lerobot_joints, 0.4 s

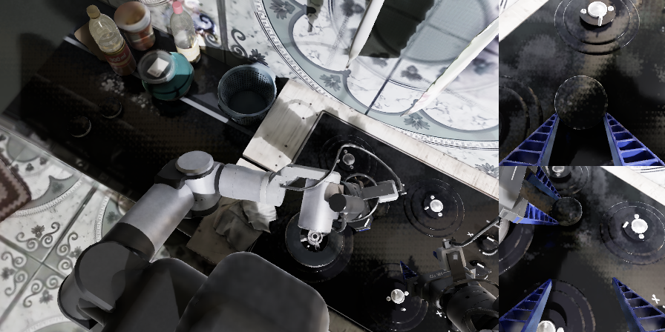R joints 4 -70 -22 -120 -92 71 -115, 362 -312 77, 46 46 -76, 70 -71 0, 82. L joints -69 15 -51 -89 40 71 64, 437 -166 23, 41 -49 -76, -77 -64 0, 60. Camera 115 3 959, 27 15 -95, 50 -87 0
{"right_j1.pos": 4.3, "right_j2.pos": -69.7, "right_j3.pos": -21.8, "right_j4.pos": -120.4, "right_j5.pos": -91.6, "right_j6.pos": 71.2, "right_j7.pos": -114.8, "right_grip.pos": 79, "left_j1.pos": -68.7, "left_j2.pos": 15.2, "left_j3.pos": -50.7, "left_j4.pos": -88.7, "left_j5.pos": 39.6, "left_j6.pos": 71.4, "left_j7.pos": 63.8, "left_grip.pos": 58}

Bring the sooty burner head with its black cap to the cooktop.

{"right_j1.pos": 4.2, "right_j2.pos": -69.7, "right_j3.pos": -21.8, "right_j4.pos": -120.3, "right_j5.pos": -91.6, "right_j6.pos": 71.2, "right_j7.pos": -114.9, "right_grip.pos": 80, "left_j1.pos": -68.5, "left_j2.pos": 15.3, "left_j3.pos": -51.4, "left_j4.pos": -88.4, "left_j5.pos": 39.4, "left_j6.pos": 70.5, "left_j7.pos": 63.7, "left_grip.pos": 46}
